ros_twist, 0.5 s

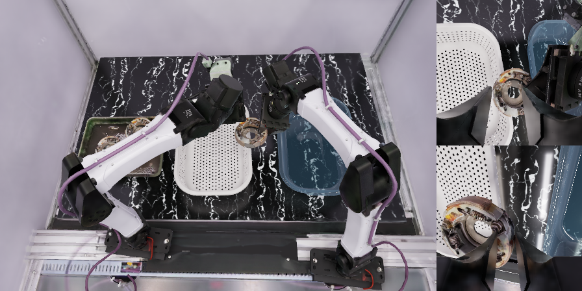R 333 -41 173, 27 27 -93, 8 -96 -25, 23. L 330 49 273, 80 -20 -56, -4 -95 30, 41. Camera -161 -2 973, 47 10 -88, 13 -99 -4

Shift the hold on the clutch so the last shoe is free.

right_twist: {linear: {x: 0.011, y: -0.003, z: -0.005}, angular: {x: -0.04, y: 0.01, z: 0.33}}
right_gripper: {position: 0.000}
left_twist: {linear: {x: 0.032, y: -0.005, z: 0.012}, angular: {x: -0.03, y: -0.04, z: -0.35}}
left_gripper: {position: 0.041}
